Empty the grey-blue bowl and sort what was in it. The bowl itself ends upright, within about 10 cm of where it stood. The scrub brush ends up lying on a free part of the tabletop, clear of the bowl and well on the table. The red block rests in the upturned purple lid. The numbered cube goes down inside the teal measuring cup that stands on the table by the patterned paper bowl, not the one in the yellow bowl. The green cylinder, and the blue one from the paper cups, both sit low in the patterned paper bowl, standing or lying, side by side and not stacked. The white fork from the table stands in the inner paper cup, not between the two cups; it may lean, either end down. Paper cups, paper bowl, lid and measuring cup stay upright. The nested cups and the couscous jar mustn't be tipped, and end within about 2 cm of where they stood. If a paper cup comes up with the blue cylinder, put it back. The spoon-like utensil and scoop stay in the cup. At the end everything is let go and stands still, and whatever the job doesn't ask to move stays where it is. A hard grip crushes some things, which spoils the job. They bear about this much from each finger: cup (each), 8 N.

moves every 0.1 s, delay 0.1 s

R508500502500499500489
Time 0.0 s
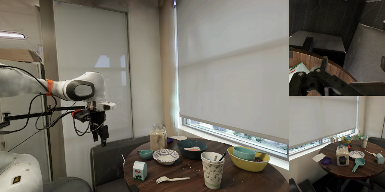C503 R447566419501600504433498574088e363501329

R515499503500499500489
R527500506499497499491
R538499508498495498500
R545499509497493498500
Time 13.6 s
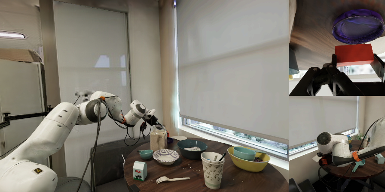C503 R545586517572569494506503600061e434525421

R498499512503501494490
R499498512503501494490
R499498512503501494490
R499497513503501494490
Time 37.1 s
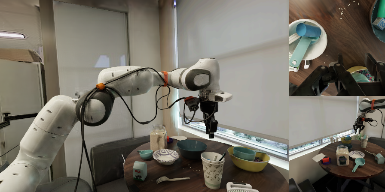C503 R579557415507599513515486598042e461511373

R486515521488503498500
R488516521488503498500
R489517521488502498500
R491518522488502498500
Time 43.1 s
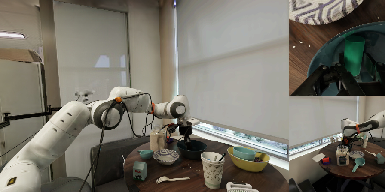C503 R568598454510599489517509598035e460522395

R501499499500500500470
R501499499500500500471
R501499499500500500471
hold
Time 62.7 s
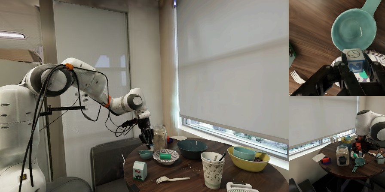C503 R509585450522596485551502586031e418488373

R496490511504501495490
R498489511504501495490
R502488510504502495490
R504489510504502495490
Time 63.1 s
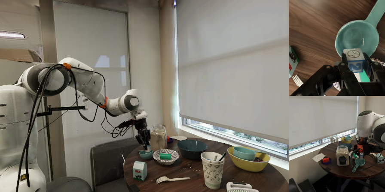C503 R505586451522596485549502587031e416487372

R505491510504502496490
R505492511504502496490
R505492511504502496490
R506490511504502496490
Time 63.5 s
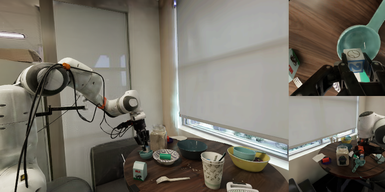C503 R503587451522596485549502587031e416487372

R508488511504502495490
R509487510504503495490
R510486510504503495490
R510486510504503496490
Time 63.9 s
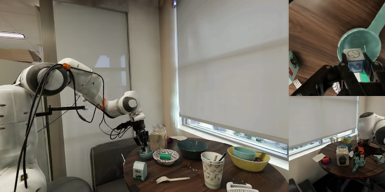C503 R502588452523596485549502587030e416487372

R510486510504503496490
R509487508503502497490
R508490506502501498490
R507494504
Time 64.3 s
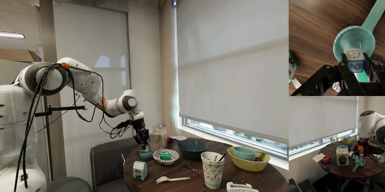C503 R504585453525596488550498587030e415487371

R505499502
R503501501
R501503501
R501503502
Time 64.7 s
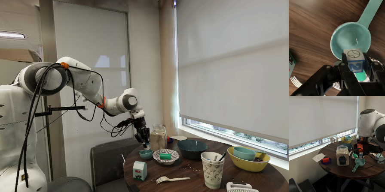C503 R505584454526596488551497586030e415487371

R501503502
R501503501
R501502501
hold
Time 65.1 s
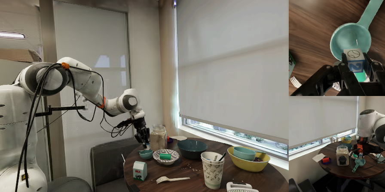C503 R505584454526596488550497586030e415487372

hold
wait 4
R497507500
R494515500
R494522500
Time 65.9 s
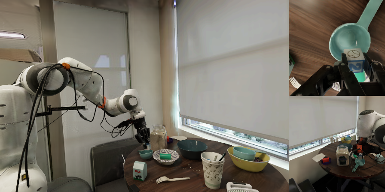C503 R505585454526596488550497586030e416487372

R493525500
R494524499500501500490
R494518498
R495514498
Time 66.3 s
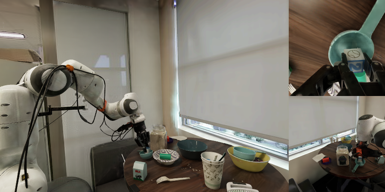C503 R504591455525596487550498587030e417488374

R496511498
R496511498
R496509497
R496510497
